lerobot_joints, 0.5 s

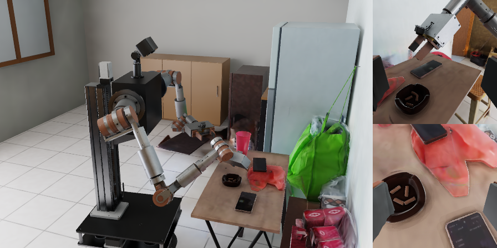R joints -65 68 89 -106 57 88 -31, 645 -173 143, 35 65 -67, 89 -46 1, 72. L joints -92 -80 166 -127 48 46 -46, 454 -8 218, 57 -82 -8, -82 -57 -1, 72. Torso joints 423. Base. Head 0 54. Camera 708 -1780 941, -19 92 -34, 98 20 0
{"right_j1.pos": -65.3, "right_j2.pos": 68.0, "right_j3.pos": 88.9, "right_j4.pos": -106.2, "right_j5.pos": 56.6, "right_j6.pos": 88.3, "right_j7.pos": -30.6, "right_grip.pos": 99, "left_j1.pos": -91.9, "left_j2.pos": -80.4, "left_j3.pos": 165.8, "left_j4.pos": -126.8, "left_j5.pos": 48.4, "left_j6.pos": 45.7, "left_j7.pos": -45.7, "left_grip.pos": 100, "t1.pos": 423.1, "forward.pos": 0.0, "left.pos": 0.0, "turn_left.pos": 0.0, "pan.pos": 0.0, "tilt.pos": 54.4}

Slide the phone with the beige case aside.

{"right_j1.pos": -65.3, "right_j2.pos": 68.0, "right_j3.pos": 88.8, "right_j4.pos": -106.2, "right_j5.pos": 56.6, "right_j6.pos": 88.3, "right_j7.pos": -30.6, "right_grip.pos": 99, "left_j1.pos": -91.9, "left_j2.pos": -80.4, "left_j3.pos": 165.9, "left_j4.pos": -126.8, "left_j5.pos": 48.4, "left_j6.pos": 45.6, "left_j7.pos": -45.7, "left_grip.pos": 100, "t1.pos": 423.1, "forward.pos": 24.1, "left.pos": -0.5, "turn_left.pos": 0.5, "pan.pos": 0.0, "tilt.pos": 54.3}
